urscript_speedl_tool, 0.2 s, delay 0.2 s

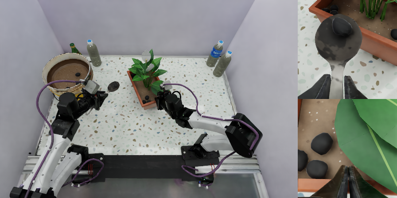R 62 830 496, -45 34 83, 89 13 43, 0. L -191 704 441, 58 17 80, 81 3 -59, 11. Camera 951, 2 86 51, 100 -2 0

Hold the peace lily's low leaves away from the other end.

speedl(in_tool([0.000, 0.000, 0.000, 0.00, 0.00, 0.00]), a=5) # right
rq_move(255) # right
speedl(in_tool([-0.068, 0.055, 0.106, -0.37, -0.13, 0.23]), a=5) # left
rq_move(255) # left
